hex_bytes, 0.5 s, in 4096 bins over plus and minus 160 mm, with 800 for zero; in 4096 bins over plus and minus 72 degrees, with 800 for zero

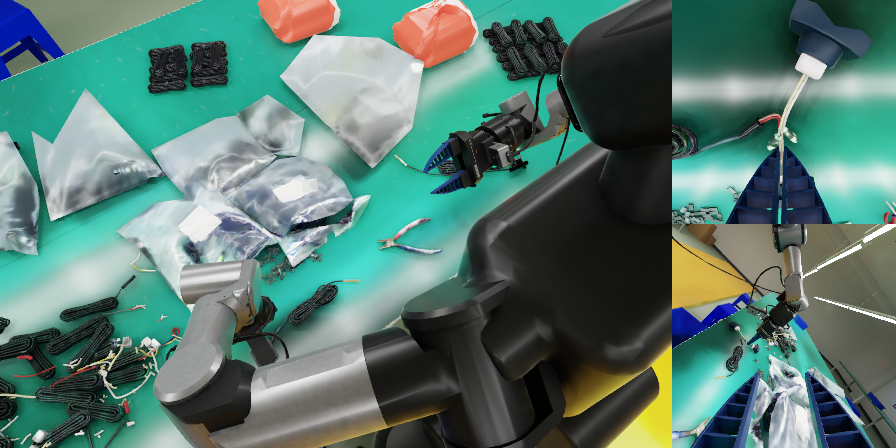R 198 743 532, -79 -5 -61, -39 -73 57, 45. L -178 942 266, 2 100 -4, -81 -1 -58, 2. Camera 963, 0 87 50, 100 0 0

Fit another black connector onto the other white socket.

8008008008008008008D280B80580C800800800B92
